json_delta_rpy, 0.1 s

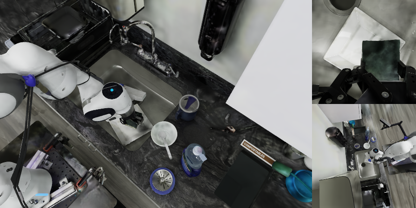R 494 -96 -25, 14 0 -99, 29 -96 4, 64. Camera 261 -477 955, 34 32 -88, 65 -76 -2

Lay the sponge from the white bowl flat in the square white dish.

{"arm": {"position": {"x": -1.5, "y": 5.6, "z": -12.2}, "rotation": {"roll": 0.9, "pitch": -0.8, "yaw": -0.1}, "grip": 0.26}}
